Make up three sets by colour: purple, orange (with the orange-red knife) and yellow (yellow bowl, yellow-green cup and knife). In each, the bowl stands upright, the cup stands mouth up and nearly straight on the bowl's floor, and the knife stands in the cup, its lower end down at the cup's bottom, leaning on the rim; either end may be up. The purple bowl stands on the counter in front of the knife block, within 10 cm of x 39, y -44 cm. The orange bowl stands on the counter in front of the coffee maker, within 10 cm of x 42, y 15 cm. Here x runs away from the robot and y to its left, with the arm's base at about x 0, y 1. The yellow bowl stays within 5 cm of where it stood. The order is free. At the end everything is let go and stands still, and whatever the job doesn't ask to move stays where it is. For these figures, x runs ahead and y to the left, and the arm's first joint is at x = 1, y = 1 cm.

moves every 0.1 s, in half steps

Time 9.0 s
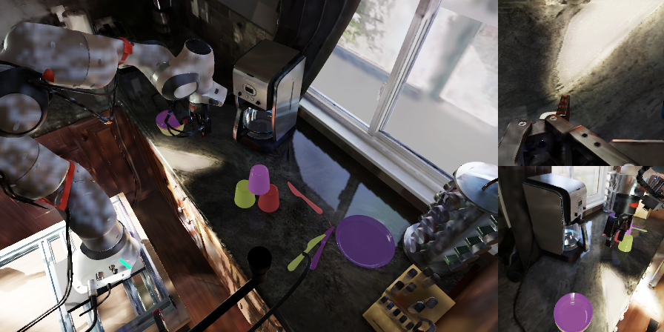C549 R453686453484597516447478582088e389578359

R482510519500502500460
R465518540502502499460
R447528559501504498460
R438534572501508498460
R436534571501508498462
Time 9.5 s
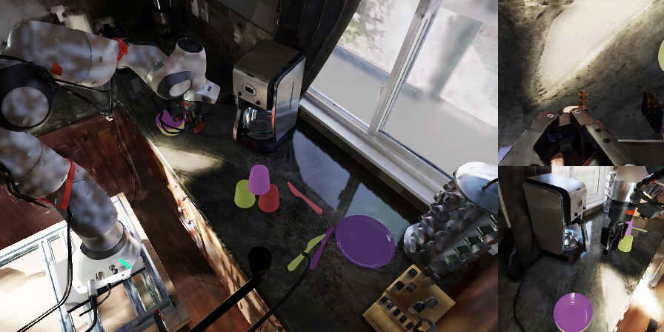C549 R446689461485598515447479582052e390578362

R438534570504510499472
R438532570504512499482
R441530567504512499491
R441530565504510499500
R444526562504510499500
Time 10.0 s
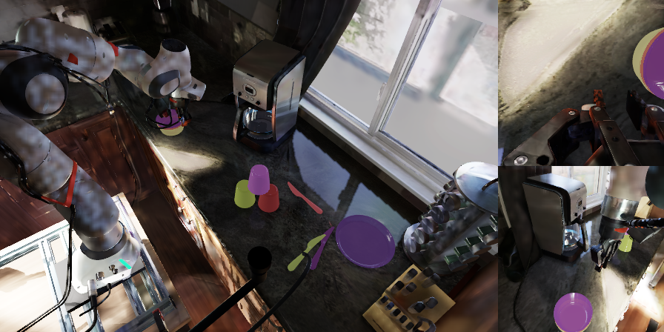C549 R435695473488598517450479584029e392579367

R457520550504508499500
R464516545502508499500
R471514539502506499500
R476510535
R479508532
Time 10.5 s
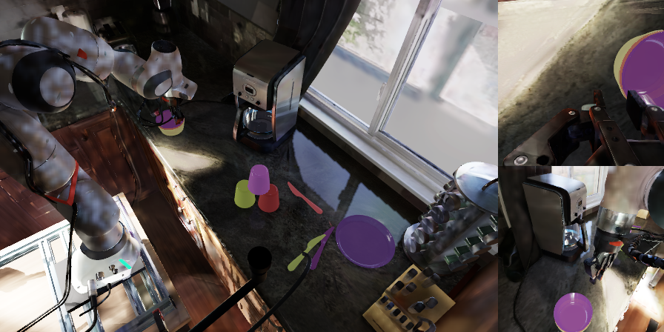C549 R427698479488598519452478585029e393579371

R485506529
R486506526
R493504520
R493504520499504498500
R493504520
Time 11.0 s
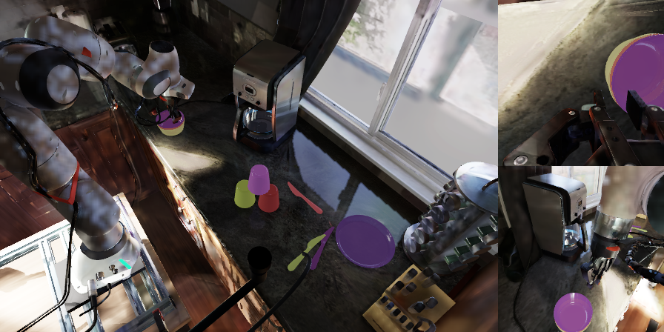C549 R425699482488597519453478585029e394579372

R494504518
R494504518
R494504518
R498502515
R499500513
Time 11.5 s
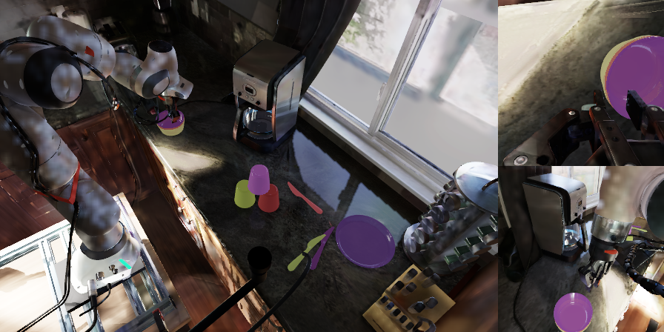C549 R423700484488597519453478586029e395579374

R501500512
R503500510
R503500510
R503500510
R502500508
R502500506
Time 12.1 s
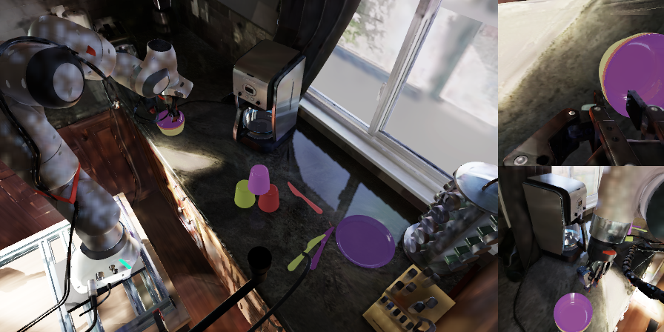C549 R423700485489598519454478586029e395580374

hold
hold
hold
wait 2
R498518501
R495536503
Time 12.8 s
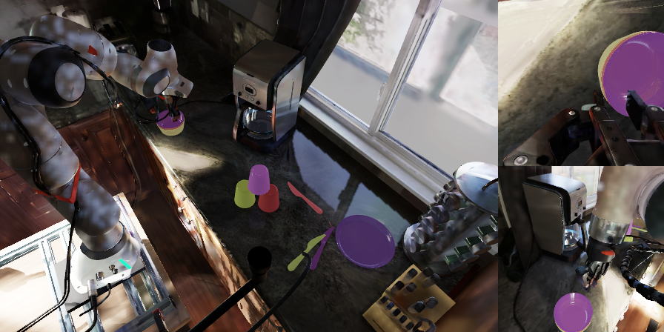C549 R423700485489598519454478586029e396580375

R494536502
R494542502
R494542500
R496534499
R495532497
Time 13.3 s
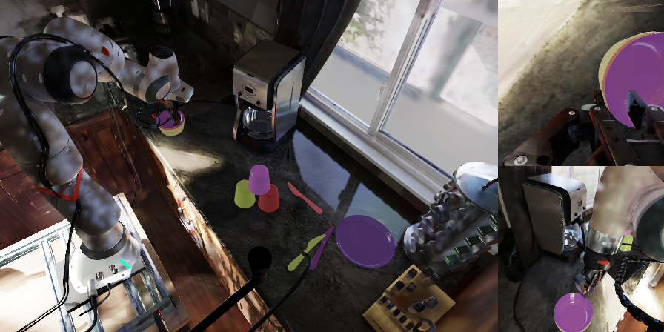C549 R423707487489598519454478586029e399581380

R495528497
R497524497
R497522495
R497522495
R497516495
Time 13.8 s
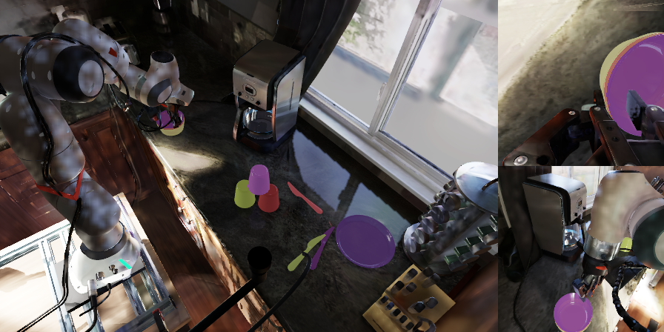C549 R422711488489598519454478586029e401582382

R497516495
R496514493
R498510492
R498508492
R500504492
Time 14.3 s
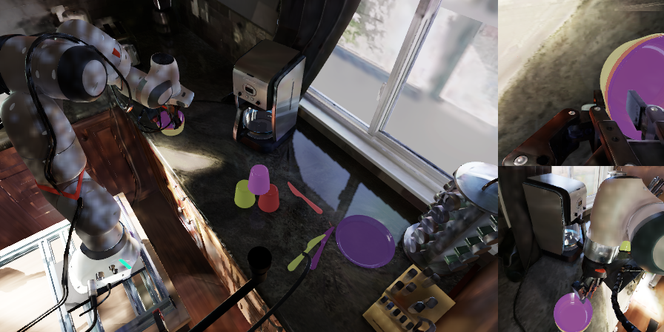C549 R422713488489598519454478586029e402582384

R500502492
R500502492
R500502492
R500502492
R500502492
R498500492
R498498494
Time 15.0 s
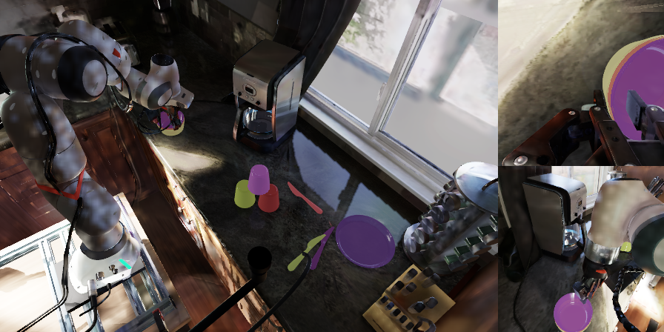C549 R422714488489598519454478586029e402582384

R499496496
R499496498
R499496498
R499496498
R499496498
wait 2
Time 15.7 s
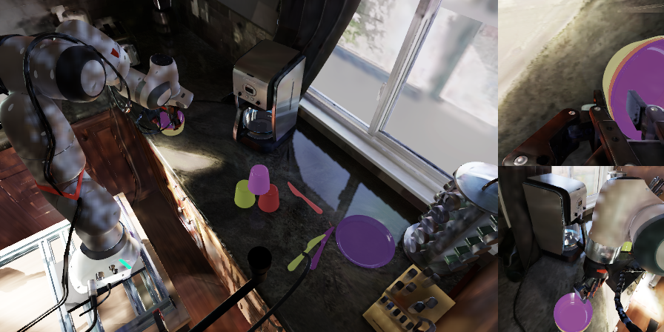C549 R422713487489598519454478586029e401582383

hold
hold
hold
R500502500501500502472
R500502500501500502472
R500500500501500502475
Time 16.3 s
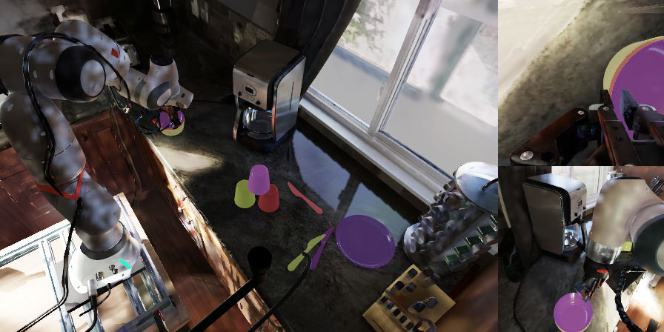C549 R422713487489598519454478586012e401582383

R500500500501500502484
R501500502501500502494
hold
hold
hold
hold
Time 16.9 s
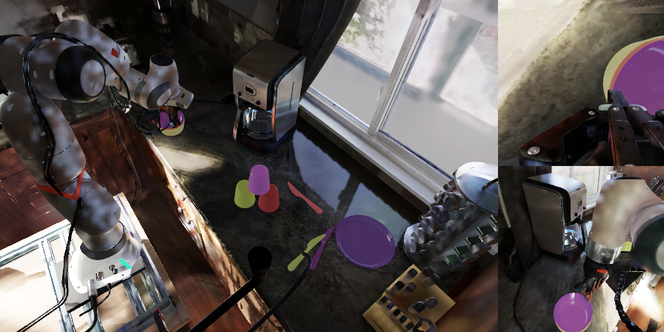C549 R422713487489598519454478586002e401582383

hold
hold
hold
R502476499
R502454499
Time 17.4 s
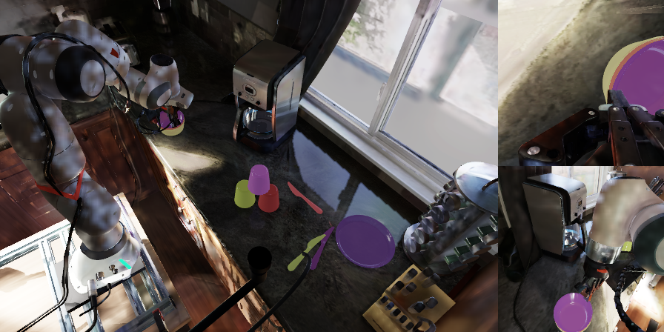C549 R422712487488597519454477586002e401582382

R502416499
R502386499
R503404497
R503436495
R502472493
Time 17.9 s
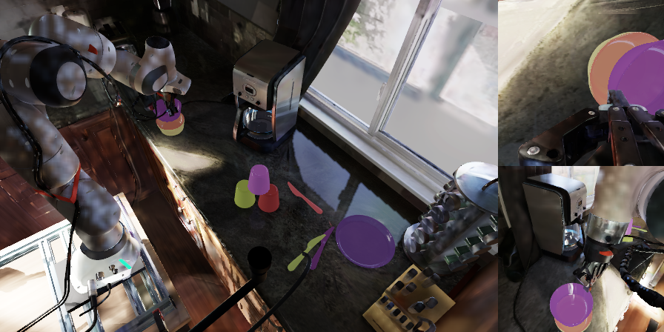C549 R422698488489597520454477585002e395580375

R502494493
R503502495
R503502497
hold
hold
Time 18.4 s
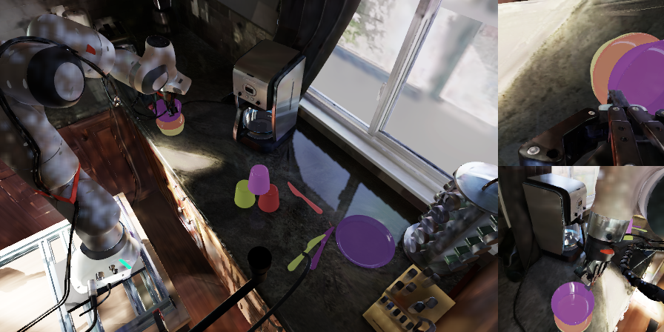C549 R422698487488597519454478586002e395580374

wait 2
R520490480500512500499
R539482461500522500499
R544478453499524498499
R550470437501530498499
R547466428501534498499
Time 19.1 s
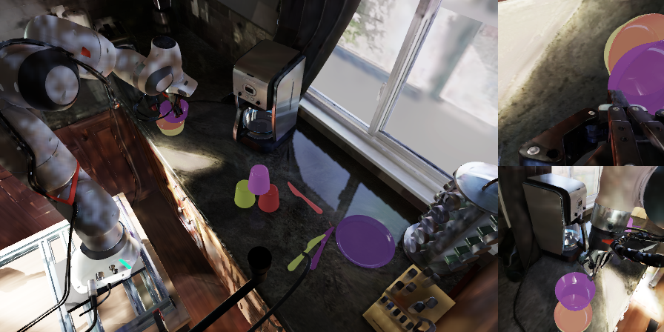C549 R430695482490597520464477590002e394579371

R551464418501536498499
R536470433499528498499
R536472433499530498499
R538472430499532498499
R546470424501536498499
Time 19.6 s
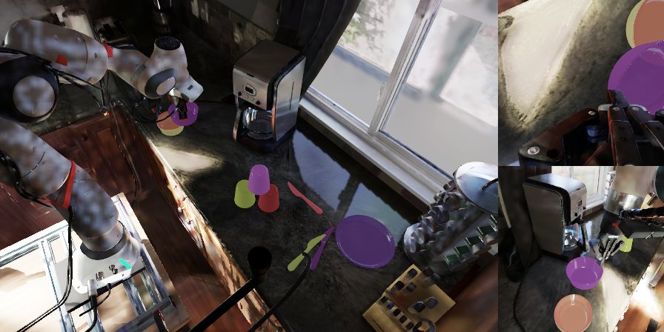C549 R439690471494598521481478596002e388578363

R537476437501528498499
R539474434501528498499
R540472432499532498499
R547468426499536498499
R536474439499528498499
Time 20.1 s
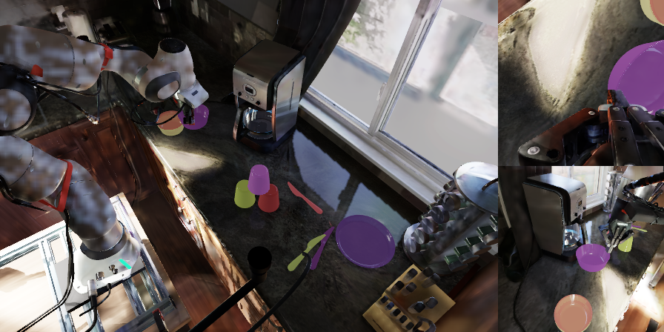C549 R449686460497597522498478597002e383579357

R539474436499528496499
R542474431499530496499
R550472423499534496499
R541478434499526496499
R542476431497528495499
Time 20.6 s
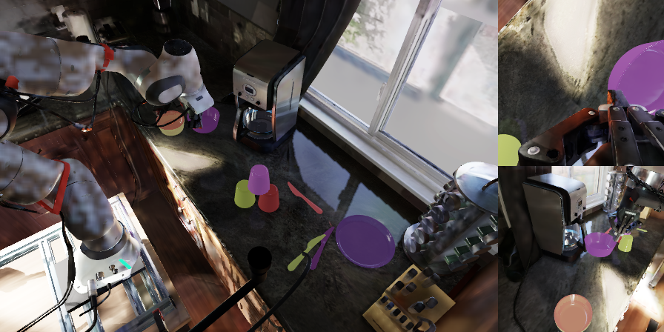C549 R457681450500597524514477596002e378580353

R545476428497530495499
R552472420497534495499
R541478434497526495499
R542476431497528495499
R543476429497530495499
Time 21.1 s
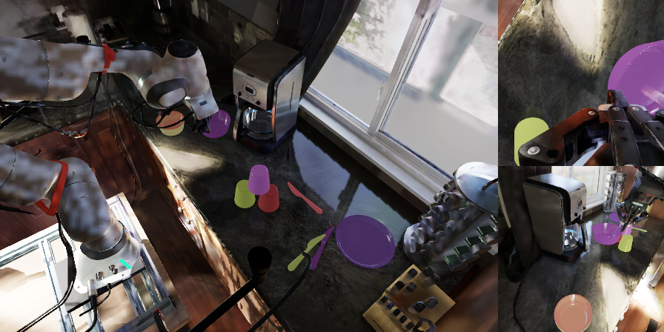C549 R466677440504597523530477592002e374581351

R550474421495534495499
R539480434495526495499
R541478434495526497499
R544474431497530497499
R552470422495534497499
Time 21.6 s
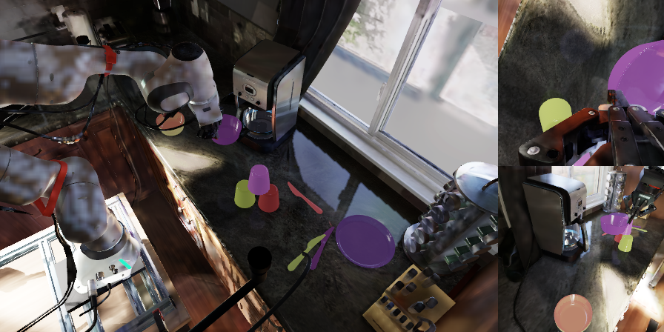C549 R474673428508597522545477586002e370582350

R542474437495526497499
R543470437495526497499
R547470436495528497499
R555466426495532497499
R544472439495526497499
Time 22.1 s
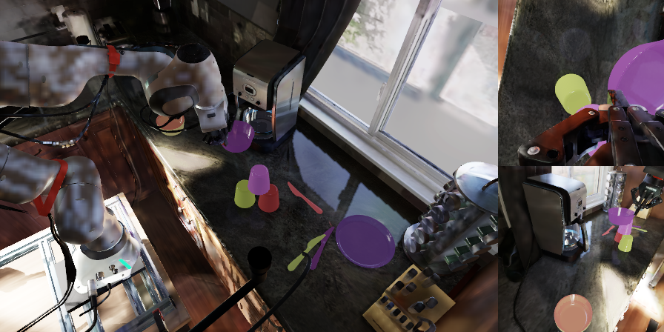C549 R482668416512597520559477578002e368582351

R543476437495528497499
R546478432495530497499
R552478422495534497499
R543482435495526497499
R542488433496528499499
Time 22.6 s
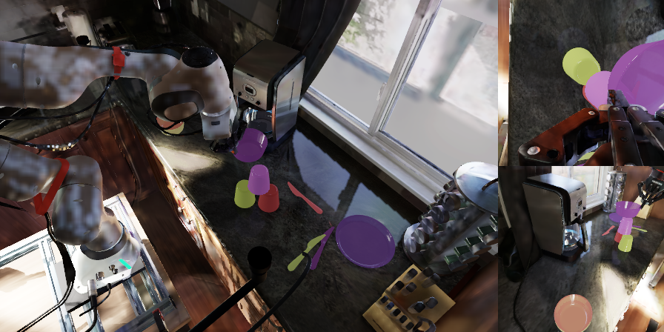C549 R490665404515597518571477567002e368582353

R546492430496532499499
R554496420494536500499
R545498436494528500499
R547502436494528500499
R550508431496530499499
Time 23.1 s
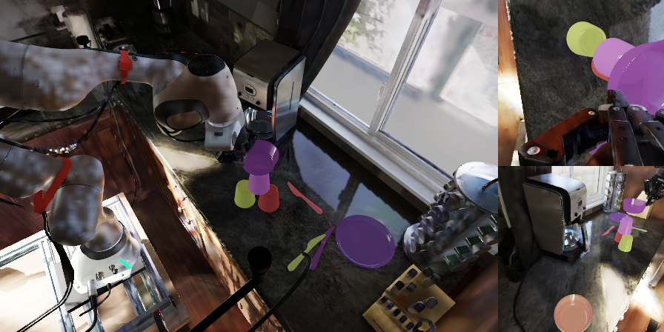C549 R496665392518597514581478553002e369582355

R558510421496536499499
R548508438495528497499
R552514437495528497499
R553520434495530497499
R558524423495534497499
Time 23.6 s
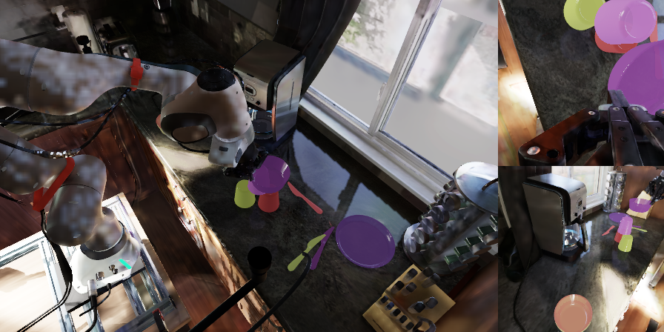C549 R503667380519598511590479538002e373580357

R548520438495528497499
R549524435495528497499
R551528433495530497499
R554534422493534496499
R546528438493526498499
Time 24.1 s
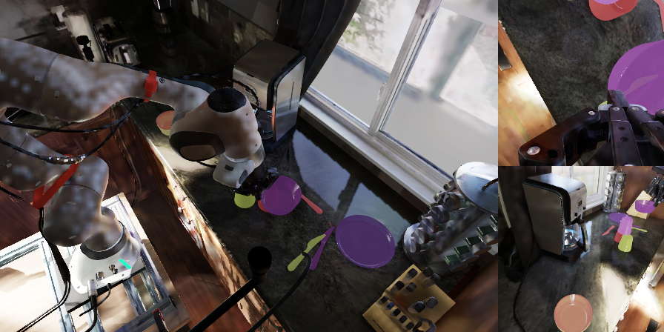C549 R509672367520598507595479522002e379579359

R543534437495526497499
R545538435495530497499
R548544423495532495499
R542536439495526497499
R542542439495526497499
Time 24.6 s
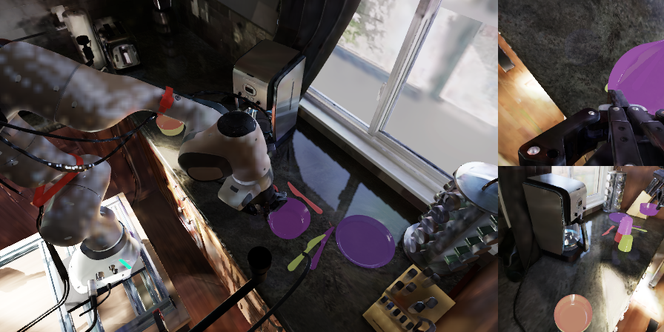C549 R514679356520598503598480505002e387578359

R542544437495528497499
R545552428493530498499
R539542442493524498499
R540544440493524498499
R542546437495526497499
